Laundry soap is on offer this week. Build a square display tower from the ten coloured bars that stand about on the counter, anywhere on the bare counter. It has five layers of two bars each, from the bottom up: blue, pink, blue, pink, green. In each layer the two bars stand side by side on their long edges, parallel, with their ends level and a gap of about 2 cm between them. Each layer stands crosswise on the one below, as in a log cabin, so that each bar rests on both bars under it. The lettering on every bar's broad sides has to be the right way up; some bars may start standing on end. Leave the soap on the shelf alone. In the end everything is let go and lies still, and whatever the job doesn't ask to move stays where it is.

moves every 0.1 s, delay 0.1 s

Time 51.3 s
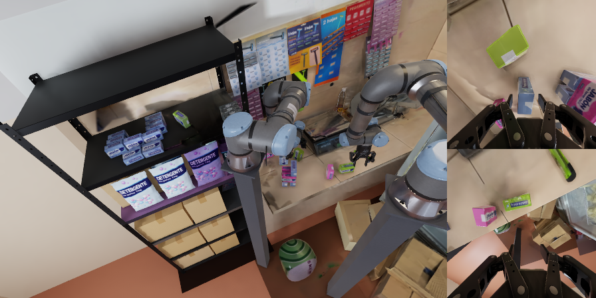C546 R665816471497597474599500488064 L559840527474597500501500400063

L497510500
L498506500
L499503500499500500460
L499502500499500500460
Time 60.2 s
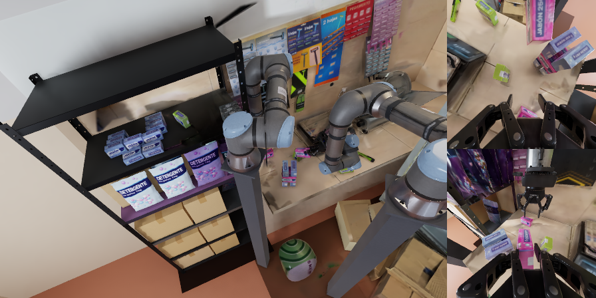C546 R583793498434561543558505581037 L555811532509598484435494424063

R433494475518461531490 L469544543520446535500
R449506477513469525490 L465547539516445536500
R463514481508476519490 L462549537512445537500
R478512487505485512490 L462550533507449535500
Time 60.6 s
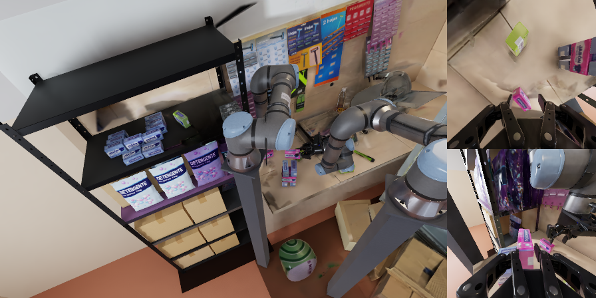C546 R567790493410535525527502596037 L548822543483599500477496403063

R488508492503491507490 L462550530503452533500
R494504496502495504490 L468542524500462526500
R497501498501498502490 L474534518499471520500
L483522511499481513500
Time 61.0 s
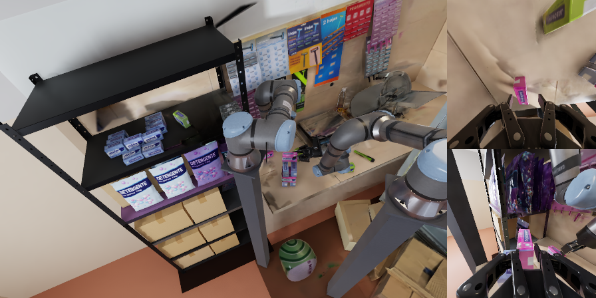C546 R563793491405527517518501598037 L539834550459591491518498402063

L489514506499489508500
L494508503500494504500
L497504502500497502500
L498502501
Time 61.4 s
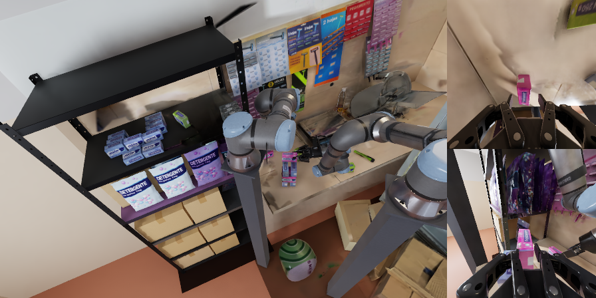C546 R562793491405526516517501599037 L536838552453587485530500404063

hold
hold
hold
hold
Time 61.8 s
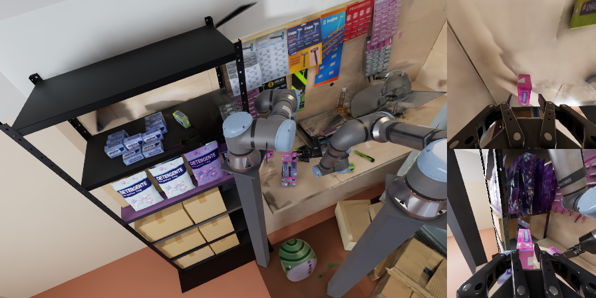C546 R562793490405526516517500599037 L536839553452586485531500405063

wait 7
R500505500 L498505500
R501510500 L496511500
R501515499 L492521499
R502520498 L488530496
R501519498 L488531495
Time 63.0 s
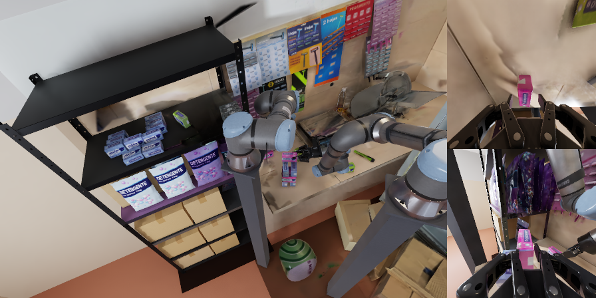C546 R562794491405526517517500598037 L535840553452587485530500405063

R501517498 L488529495
R501514498 L490523496
R501511498 L493517497
R501508498 L495511497
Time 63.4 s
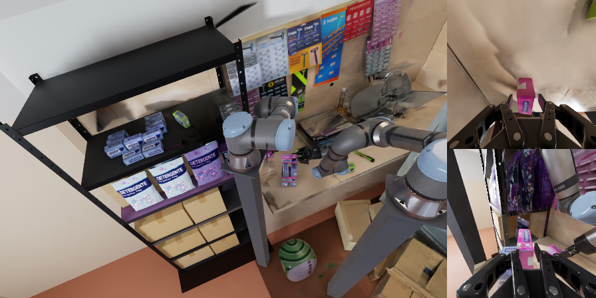C546 R562798491405526517517500599037 L532847552452587485530500405063

R501505498 L497507498
R501504498500500500514 L498504498500501500460
R501503498500500500507 L498503498500501500460
R501502498500500500507 L499502498500501500460
